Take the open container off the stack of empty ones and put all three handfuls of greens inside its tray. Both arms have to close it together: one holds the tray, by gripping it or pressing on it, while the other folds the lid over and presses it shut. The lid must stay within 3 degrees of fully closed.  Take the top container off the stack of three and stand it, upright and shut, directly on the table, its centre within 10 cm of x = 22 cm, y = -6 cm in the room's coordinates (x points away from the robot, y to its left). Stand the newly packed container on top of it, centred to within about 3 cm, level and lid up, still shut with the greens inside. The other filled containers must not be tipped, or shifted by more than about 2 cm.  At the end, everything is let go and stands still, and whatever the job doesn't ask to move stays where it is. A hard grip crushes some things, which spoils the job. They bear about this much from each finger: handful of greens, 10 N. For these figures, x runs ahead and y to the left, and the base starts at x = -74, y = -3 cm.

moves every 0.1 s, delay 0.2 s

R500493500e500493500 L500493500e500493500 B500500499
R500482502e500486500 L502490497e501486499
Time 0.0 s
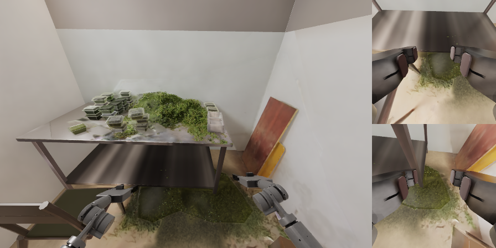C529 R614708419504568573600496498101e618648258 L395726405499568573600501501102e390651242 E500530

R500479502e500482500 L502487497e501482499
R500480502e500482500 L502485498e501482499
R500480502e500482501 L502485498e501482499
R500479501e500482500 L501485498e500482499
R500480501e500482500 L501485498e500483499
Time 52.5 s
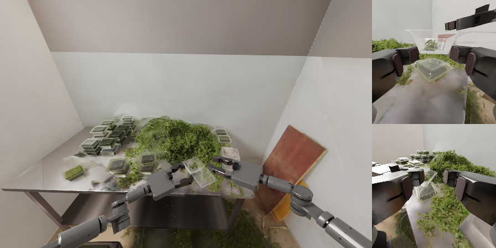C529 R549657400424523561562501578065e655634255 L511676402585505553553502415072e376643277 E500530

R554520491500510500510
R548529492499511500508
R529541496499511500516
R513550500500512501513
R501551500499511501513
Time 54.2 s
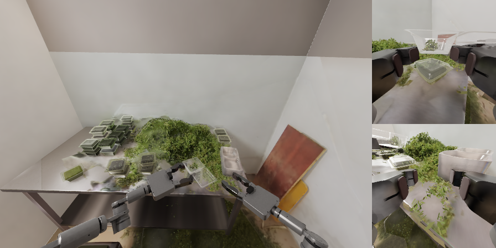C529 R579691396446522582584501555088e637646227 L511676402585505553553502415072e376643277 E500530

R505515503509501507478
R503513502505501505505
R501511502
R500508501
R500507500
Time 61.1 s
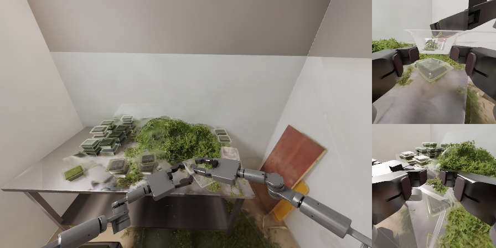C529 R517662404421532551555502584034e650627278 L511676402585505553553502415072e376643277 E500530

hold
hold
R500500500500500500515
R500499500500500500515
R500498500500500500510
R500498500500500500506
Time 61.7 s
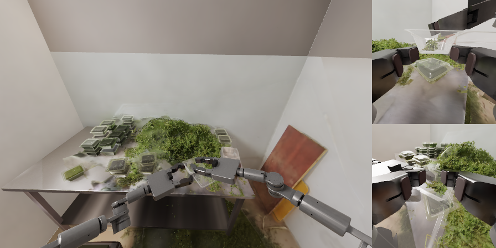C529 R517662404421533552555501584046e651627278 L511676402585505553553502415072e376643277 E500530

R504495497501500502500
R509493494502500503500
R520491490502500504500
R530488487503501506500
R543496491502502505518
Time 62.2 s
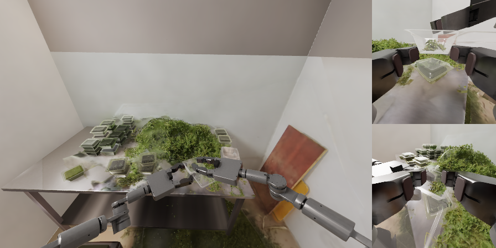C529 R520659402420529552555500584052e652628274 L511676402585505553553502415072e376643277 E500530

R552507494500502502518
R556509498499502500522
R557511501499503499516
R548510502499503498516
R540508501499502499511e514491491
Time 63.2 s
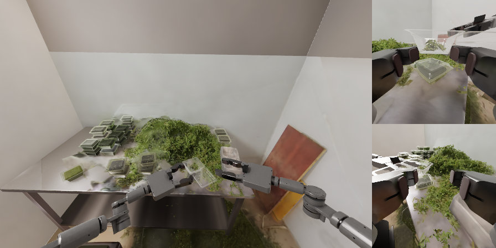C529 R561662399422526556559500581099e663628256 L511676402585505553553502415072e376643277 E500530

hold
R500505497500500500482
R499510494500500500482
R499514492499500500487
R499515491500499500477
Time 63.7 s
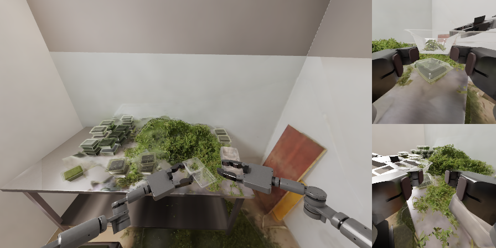C529 R561664398422526557559500581077e662628255 L511676402585505553553502415072e376643277 E500530

R498519490500499500495
R497521490499500501484
R492530486500500501491
R488539483500500500482
R478529480499500500496
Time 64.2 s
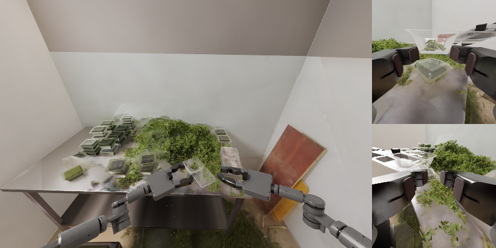C529 R560674393421526556558500581035e659632251 L511676402585505553553502415072e376643277 E500530

R469518478
R461505477
R457497477
R457493476
R457493476
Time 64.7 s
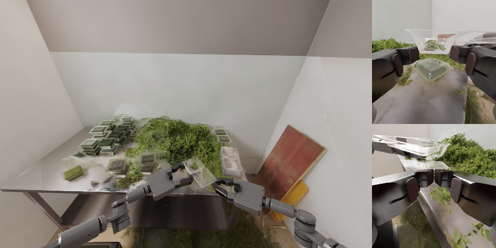C529 R546684383421526556558501581018e652638243 L511676402585505553553502415072e376643277 E500530

R471486481
R484479485
R495476489
R501473490
R504471494
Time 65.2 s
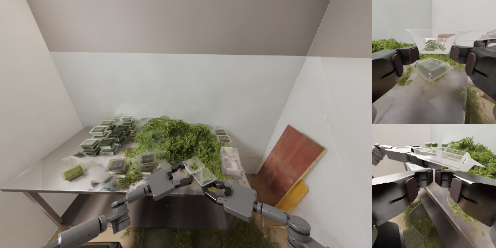C529 R530676373421526556558502581020e653637239 L511676402585505553553502415072e376643277 E500530

R503470497
R502466503e526476518
R500464509e526474525
R497466516
R493468520
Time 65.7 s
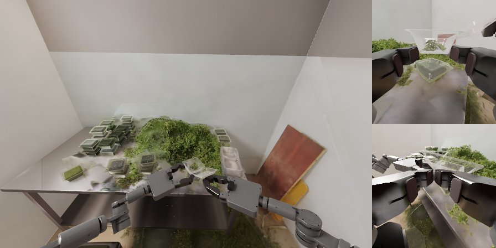C529 R531661372421526556558502581019e664628244 L511676402585505553553502415072e376643277 E500530

R489473525
R487478528
R485485531
R483489532
R480496532
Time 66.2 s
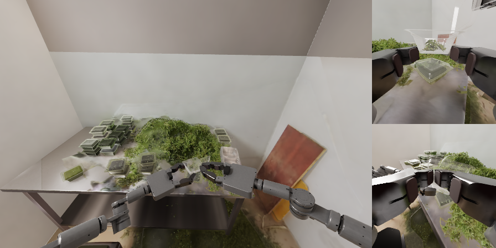C529 R526647385421526555558502581019e668619262 L511676402585505553553502415072e376643277 E500530

R479502532
R479509529
R479515526
R482517522
R486515516
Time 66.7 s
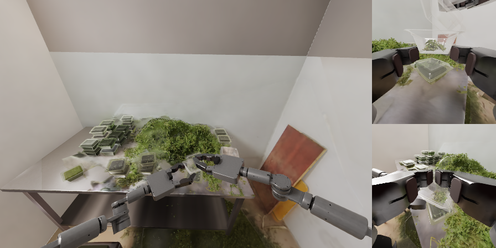C529 R516649402421526556558500581019e658621278 L511676402585505553553502415072e376643277 E500530

R490513510
R493511506
R496509503
R497508502
R499499501
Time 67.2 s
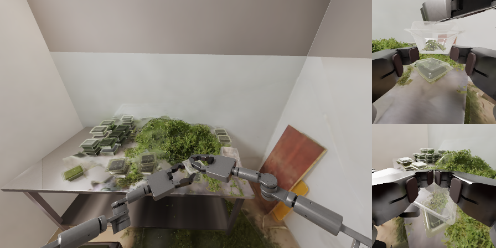C529 R511656408421526556558500582019e648627281 L510676402585505553553501415072e376643277 E500530

R500490500
R508483496500500499516
R515479493499500498516
R529483489498500496537e541458505
R539488485497500495532e545454499
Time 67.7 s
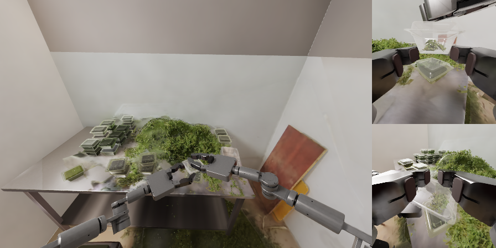C529 R512653407421527555558502581033e651623282 L510676402585505553553501415071e376643277 E500530

R541492485497500494535
R536491487498500495525
R525493491498500496518
R517496494499500497510
R508497497e505496496
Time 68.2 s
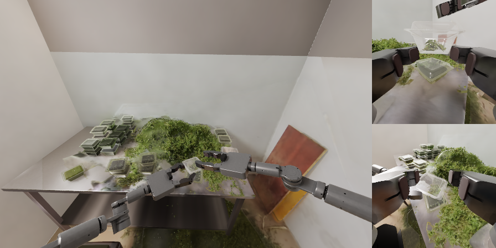C529 R529647400424536554558502581094e669605281 L510676402585505553553501415071e376643277 E500530

R502499499
hold
hold
hold
hold
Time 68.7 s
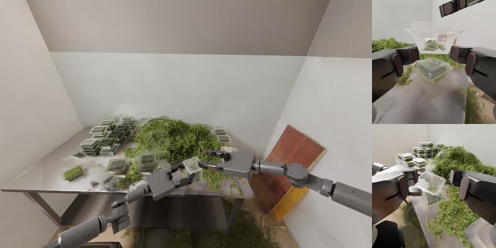C529 R532645399424538554558501581100e672601280 L510676402585505553553501415071e376643277 E500530

L500504501500500500460
L501508503
L501510505
L501512507
L501512506
L502509505
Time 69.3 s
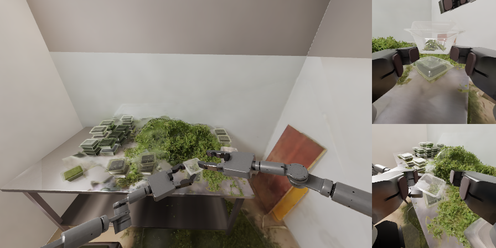C529 R532645399424538554558501581100e672601280 L511679402585505553553501415071e379643278 E500530

L501505503500500500538
L500502501500500500538
L499501500500500500538
L499501499
L499502499
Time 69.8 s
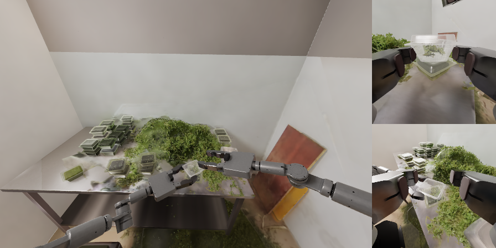C529 R532645399424538554558501581100e672601280 L512683404585505553553501415101e382643280 E500530

L498503499
L497506498
L496508497
L493510496
L492510495
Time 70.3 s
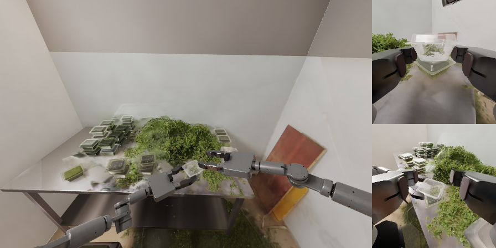C529 R532645399424538554558501581100e672601280 L511684404585505553552502415100e382643280 E500530

L490510494
L489510493
L484507490
L478504486
L475495484
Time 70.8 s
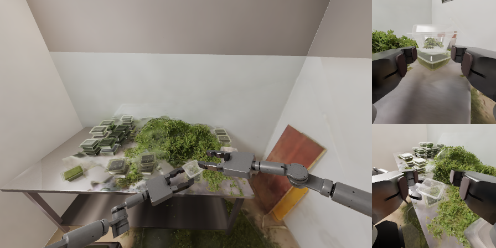C529 R532645399424538554558501581100e672601280 L506688400585504552552502415101e379644278 E500530

L474487484
L481484488
L487488491
L494494496
L498498498
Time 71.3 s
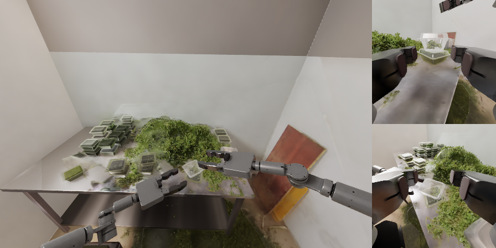C529 R532645399424538554558501581100e672601280 L495684394585505553553502415101e367644270 E500530

hold
hold
hold
hold
hold
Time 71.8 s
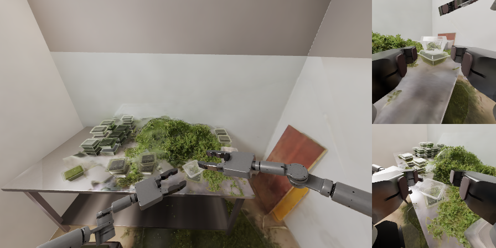C529 R532645399424538554558501581100e672601280 L494683393585504553553502415101e365643268 E500530

hold
hold
hold
hold
hold
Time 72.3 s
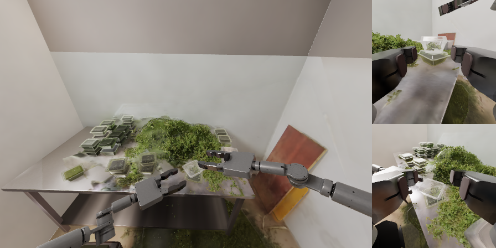C529 R532645399424538554558501581100e672601280 L494683393585504553553502415101e365643268 E500530

hold
hold
hold
hold
hold
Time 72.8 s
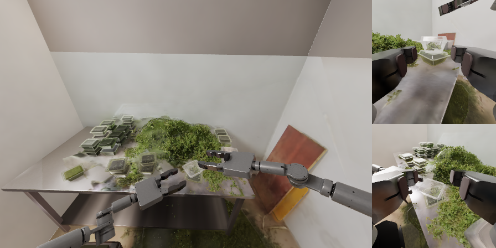C529 R532645399424538554558501581100e672601280 L494683393585504553553502415101e365643268 E500530

done
